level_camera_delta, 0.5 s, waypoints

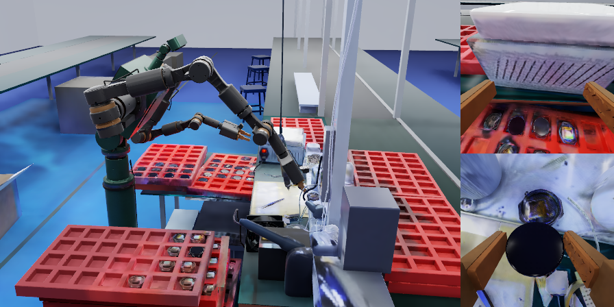R 271 686 1513, 52 86 4, 7 1 -100, 44. L 93 713 2202, 93 36 -10, -10 -2 -99, 72. Camera 810, 0 34 94, 100 0 0

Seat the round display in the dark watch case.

R510505500500509502499 L500500500
